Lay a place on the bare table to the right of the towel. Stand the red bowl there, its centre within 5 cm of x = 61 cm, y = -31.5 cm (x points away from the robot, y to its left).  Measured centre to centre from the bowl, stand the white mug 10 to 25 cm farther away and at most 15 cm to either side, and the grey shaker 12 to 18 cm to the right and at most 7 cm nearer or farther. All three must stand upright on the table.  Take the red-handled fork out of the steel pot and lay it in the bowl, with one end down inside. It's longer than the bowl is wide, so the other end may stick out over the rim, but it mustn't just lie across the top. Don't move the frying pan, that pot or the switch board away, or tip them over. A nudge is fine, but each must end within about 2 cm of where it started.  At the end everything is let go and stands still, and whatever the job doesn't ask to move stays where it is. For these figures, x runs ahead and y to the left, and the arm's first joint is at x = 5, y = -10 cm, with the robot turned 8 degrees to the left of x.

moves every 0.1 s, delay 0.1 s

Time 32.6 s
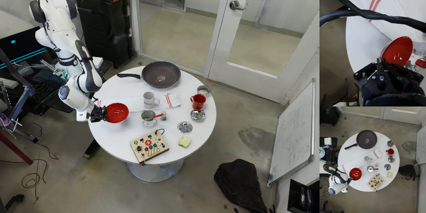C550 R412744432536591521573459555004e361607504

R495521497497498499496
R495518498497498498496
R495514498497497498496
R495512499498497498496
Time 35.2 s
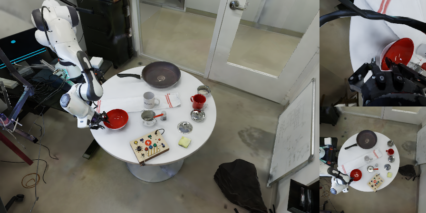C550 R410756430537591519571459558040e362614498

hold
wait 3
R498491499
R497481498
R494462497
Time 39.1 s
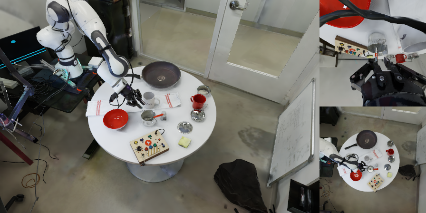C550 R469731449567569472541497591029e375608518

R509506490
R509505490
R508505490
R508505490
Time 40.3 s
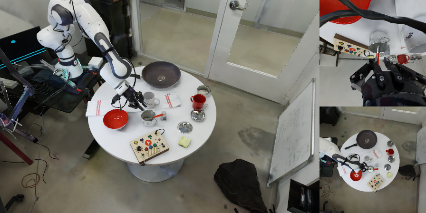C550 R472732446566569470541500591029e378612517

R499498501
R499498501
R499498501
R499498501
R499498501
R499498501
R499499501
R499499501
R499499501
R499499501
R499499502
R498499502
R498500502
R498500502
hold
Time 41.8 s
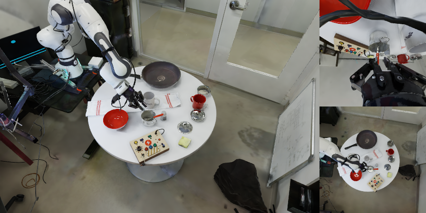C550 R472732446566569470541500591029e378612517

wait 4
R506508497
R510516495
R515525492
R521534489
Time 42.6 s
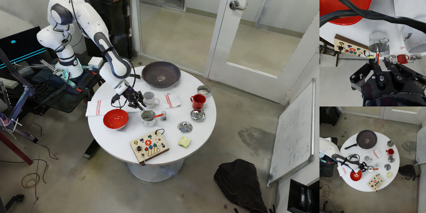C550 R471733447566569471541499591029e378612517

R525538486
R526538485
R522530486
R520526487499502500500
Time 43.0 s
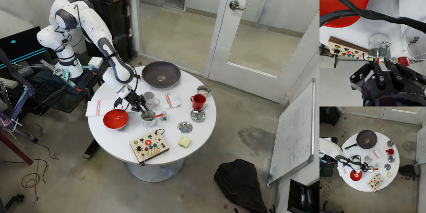C550 R475741445566569472540499592029e382618515

R519522487
R517518489
R516517490
R514517490
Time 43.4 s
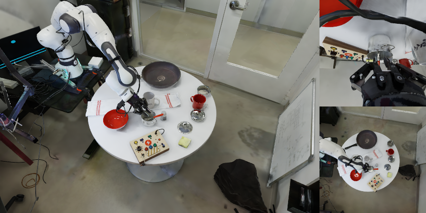C550 R478745444566569471540500592029e385623515

R514517490
R513517490
R513518491
R512517491
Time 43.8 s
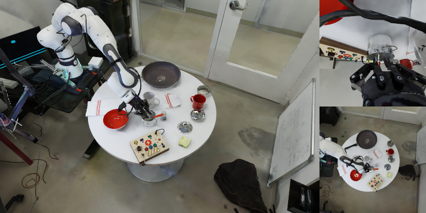C550 R480747443566569471540500592029e386626514

R510515492
R509513493
R507511494
R507509494
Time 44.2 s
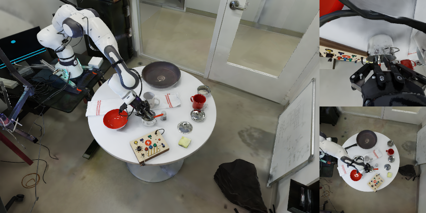C550 R481749442567569471540500591029e387628514

R506509495
R506509495
R505509496
R503507497
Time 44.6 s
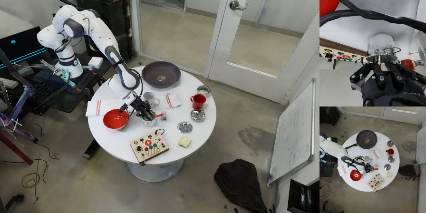C550 R482750441566569470541500591029e388629514

R502504498
R500501498
R499499498
R499498499
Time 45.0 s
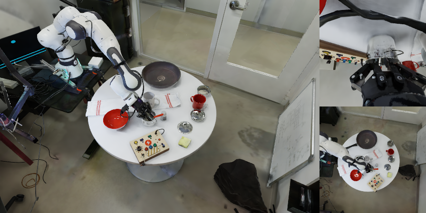C550 R483751441566569470542500591029e390632514

R499498500
R499499501
R499499502
R499499502
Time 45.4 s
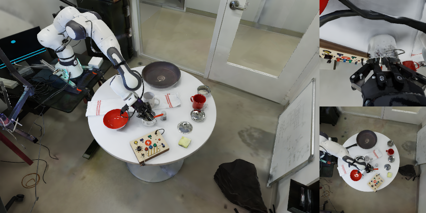C550 R483751440565569470542500591029e390632514

R499499502
R499499502
R499499502
R499499502
R499499502
R499499502
R499499502
R499499502
R499499502
R499499501501500499471
R499498501501500499471
R500498501500500499474
R500498501500500499484
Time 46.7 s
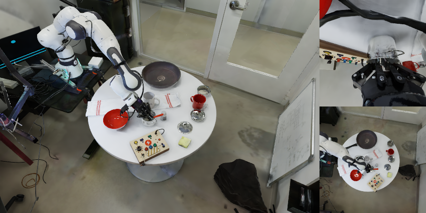C550 R483752441565569470542500591013e389632514

R501498500500500499490
R501498500500500499490
R501499500500500499490
hold
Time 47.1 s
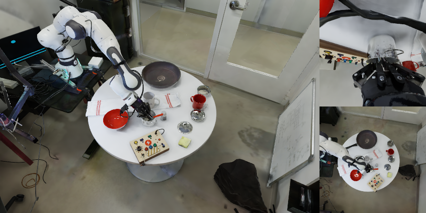C550 R483751441565569470542500591010e389631514

hold
hold
hold
R502492498
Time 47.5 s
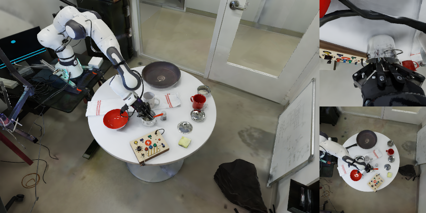C550 R483751441566569470542499591010e389631514

R503485497
R505474496
R505467496
R504460497
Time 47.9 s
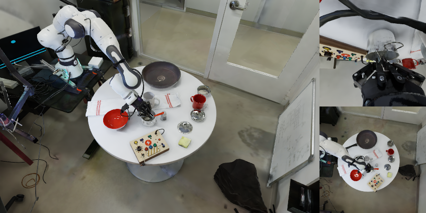C550 R485747440567568470542500591010e388629514

R502455497
R500457498
R499461498
R497476499
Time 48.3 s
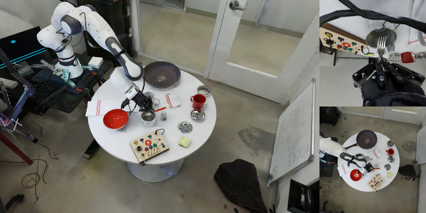C550 R487733440567568470541500591010e385623515

R496489499
R495499499
R495503498
R496503497
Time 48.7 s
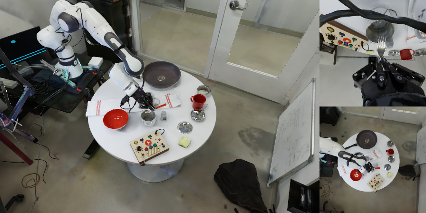C550 R487728440567568470541499591010e383620515

R497501496
R498501496
R499501497
hold
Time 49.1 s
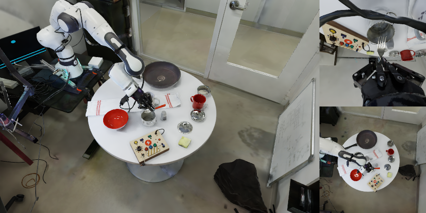C550 R486729440566569470542500591010e383620515

hold
hold
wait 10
R494499500500497502490
R486497500500494503490
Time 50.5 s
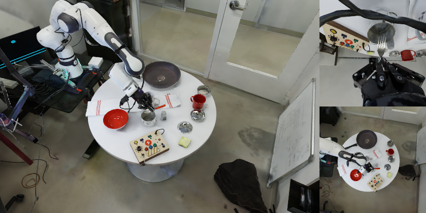C550 R486729439566569470542500591010e382620514

R471496503501488506490
R457495507503484508490
R462493512504486506490
R456492519505484506490
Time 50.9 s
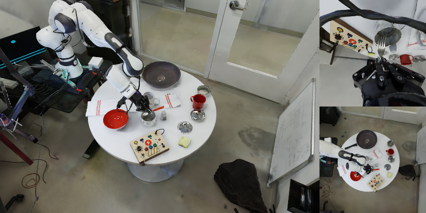C550 R481730436564573475532505595010e379618512

R451492523505482507490
R455494523505484507490
R449496523506484508490
R446499524506482508490
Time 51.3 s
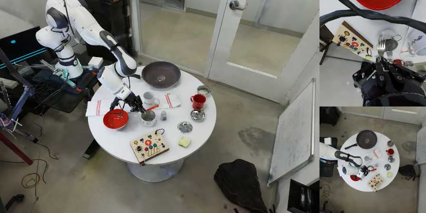C550 R471729436561577485517506598010e374612511

R451500524506484507490
R448502523506484507490
R447505522505484508490
R450505522505485507490
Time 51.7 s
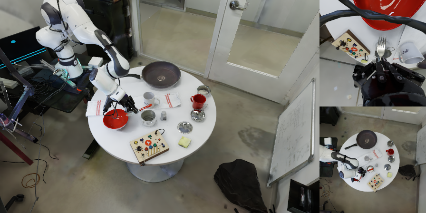C550 R459731438556583496501504600010e369608512

R451510520504486506490
R451515519504487505490
R456519517503489503490
R461522515503492501490
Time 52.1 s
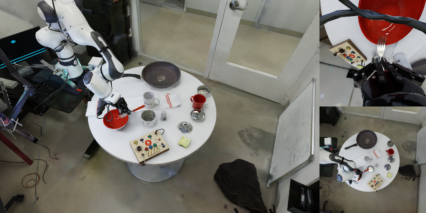C550 R447736440550587503490502600010e366606511

R467523512503494500490
R473524511503496499490
R482517510503497498490
R487515510503497497490
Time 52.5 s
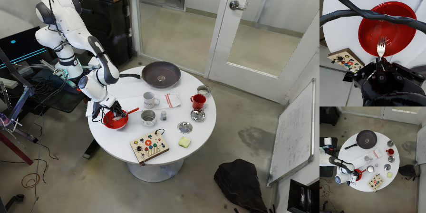C550 R438744440547588505486502599010e365607508

R489513510503497497490
R492508509503498497490
R492508508502498497490
R493508508502498497490
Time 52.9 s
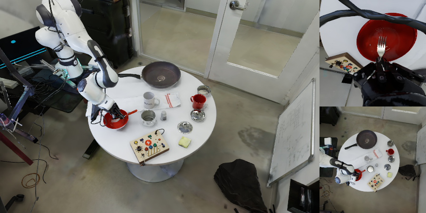C550 R435748440547588506486501599010e366609506

R494505508502498497490
R494506507502499497490
R494506506502499497490
R494506506502499497490
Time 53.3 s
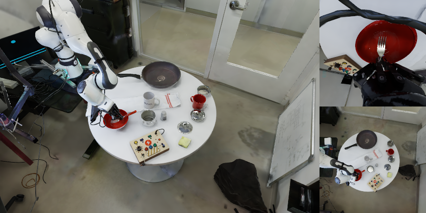C550 R434751441547588507485500599010e366610505

R494506505501499497490
R494506505501499496490
R495506504501499497490
R495504504501499497490
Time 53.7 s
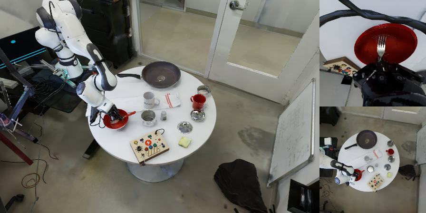C550 R432753441547588507485500599010e366611504

R497502504501499497490
R499500504501499497490
R500499504501499497490
R500499504501499497490
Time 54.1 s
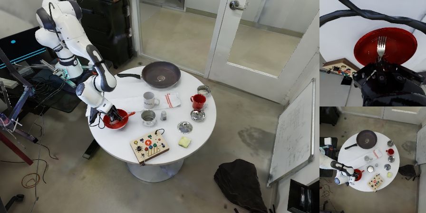C550 R432754441547588507485500599010e366612504

R499499504501499497490
R499499504
R499499504
R499499504
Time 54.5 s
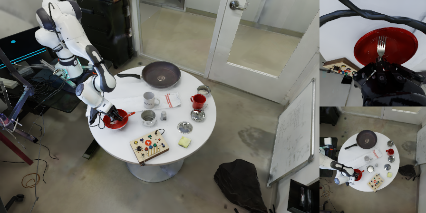C550 R432754441549587507485500599010e366612503

R499499504
R499499503
R499499503
R499499502
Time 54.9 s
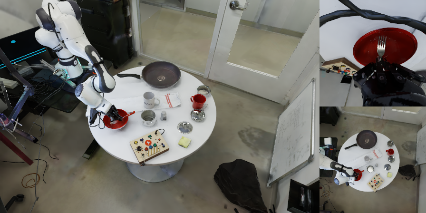C550 R432754442549587509484499599010e365612503

R499499502
R499498501
R499498501
R499498501
R499498500
R499498500
R499498500
R499498500
R499498500
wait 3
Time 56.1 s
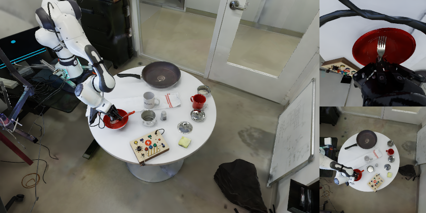C550 R432754442549587509484499599010e365611503

hold
hold
R500500500500500500524
R500500499500500500524
R500500500500500500523
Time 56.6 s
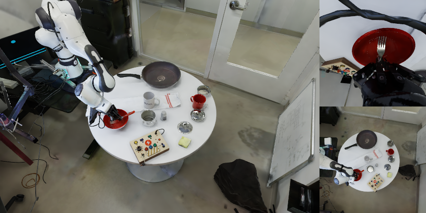C550 R432754442549587509484499599015e365611504

R500500500500500500514
R500500500500500500505
hold
hold
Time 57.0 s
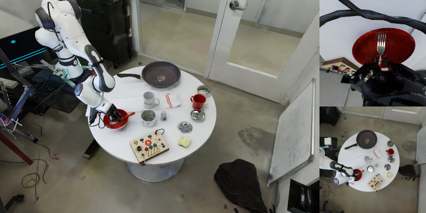C550 R432753442549587508484499599034e365611504

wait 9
R498491499
R496481499
R492460499
R488444500
R503438504501501504506
R519439509501503506506
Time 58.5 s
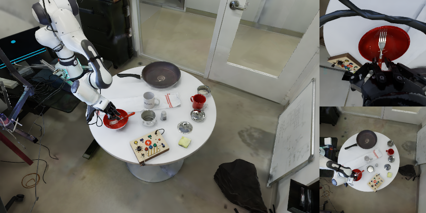C550 R430744440550586508483501599035e362606507

R536459514500504508512
R546480516500505509508
R548498513500505510506
R535507503499505508500
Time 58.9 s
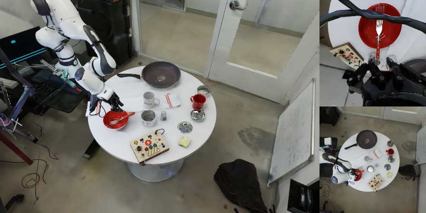C550 R440729444546588508485499599048e361600515

R537510496498505508508
R540511492498506508508
R547511491497506509506
R542511491497505507500
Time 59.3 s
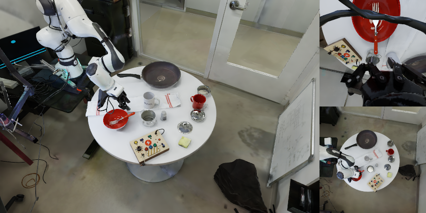C550 R449728447541591507488498599056e366601518

R545512493498505507507
R547512493498505507507
R552512494498505508506
R543511495498504507500
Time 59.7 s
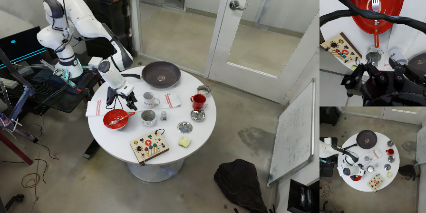C550 R460729448536593505491498600063e372606519

R546513496498504507506
R547514496498504507506
R552515496498504507505
R544514495498504506500
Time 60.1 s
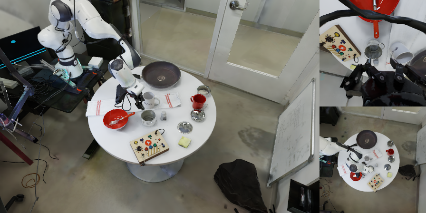C550 R472730450532595504494498600069e379611520

R544516496498503505500
R542518496498503505500
R541518496498503504500
R538517496498502504500
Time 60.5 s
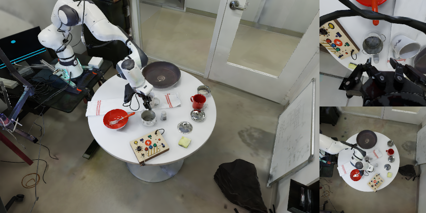C550 R482732451529596503496498600069e385618520

R533516496498502504500
R529515496498502503500
R525514496498502503500
R522513497498502503500
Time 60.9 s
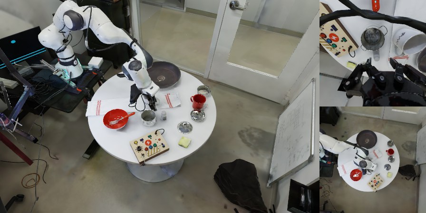C550 R489734451528596503496498600069e388624520

R520513497498502503500
R519512498498502503500
R519512498498501503500
R518512498498501502500
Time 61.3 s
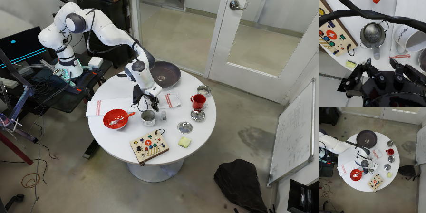C550 R492735451528596503497498600069e390627519

R515511498498501502500
R512511498498502502500
R510510499498502503500
R509509499498502503500
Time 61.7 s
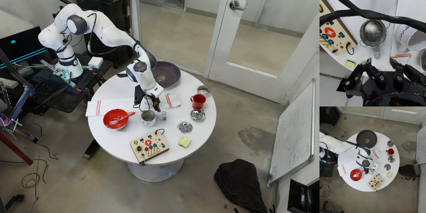C550 R494736451528596503496498600069e391630519

R509508499498502502500
R508508499498501502500
R508507499498501502500
R506505499
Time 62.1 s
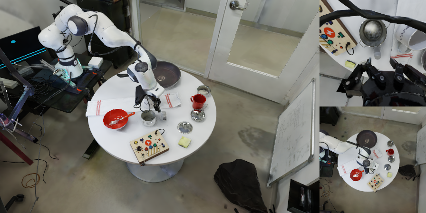C550 R495737451526596502497498600069e392631519

R504502499
R502500498
R500498498
R498498499
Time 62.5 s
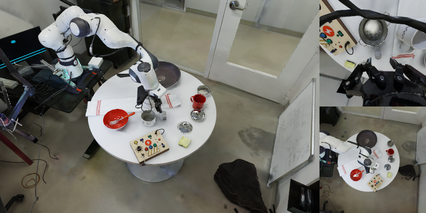C550 R497739451525597501498500600069e393634519

R498498500
R498499501
R498499502
R498499501
R498499501
R498499502
R498499501
R498499501
R498499502
R499499502
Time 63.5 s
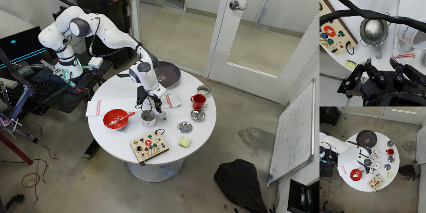C550 R497738450525597500498500600069e393634519

R499499502
R499499502
R499499502
R500499502
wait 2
